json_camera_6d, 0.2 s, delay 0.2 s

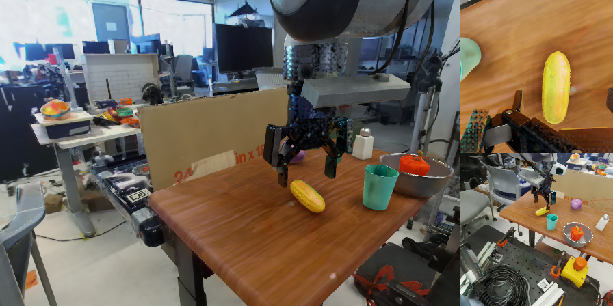R 132 50 454, 4 94 33, -95 14 -28, 88. Camera 253, -1 -94 -35
{"arm": {"position": [0.132, 0.050, 0.454], "rotation": [0.307, 0.298, -0.904, -0.951, 0.138, -0.278], "gripper": 0.088}}

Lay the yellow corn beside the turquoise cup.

{"arm": {"position": [0.137, 0.044, 0.458], "rotation": [0.271, 0.328, -0.905, -0.962, 0.113, -0.247], "gripper": 0.088}}
